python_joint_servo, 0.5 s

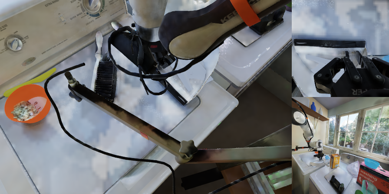R joints 38 26 10 -114 -19 134 125, 418 -418 31, -15 -6 -99, 44 -90 -1, 22. Camera 566 -62 533, -13 -44 -89, -96 28 0
arm.servo_j([0.660, 0.449, 0.175, -1.989, -0.329, 2.344, 2.174])
arm.gripper.move(0.022)

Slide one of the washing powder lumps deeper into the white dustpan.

arm.servo_j([0.665, 0.465, 0.172, -1.968, -0.329, 2.338, 2.174])
